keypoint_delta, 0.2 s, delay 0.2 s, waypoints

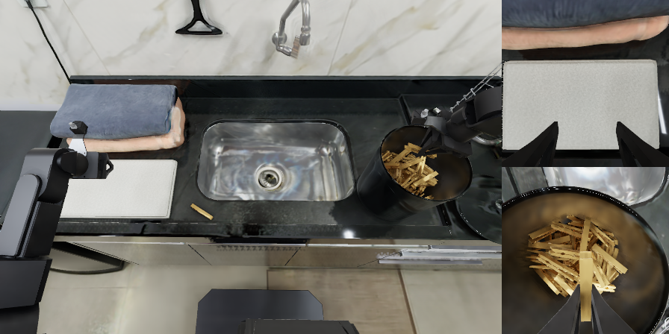R 426 543 335, -20 98 6, 28 -1 96, 10. L -425 616 332, 0 91 42, 100 0 -2, 59. Camera 931, -1 88 47, 100 1 0

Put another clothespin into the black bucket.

R498530498503499509497500490 L500500500504501499495500500
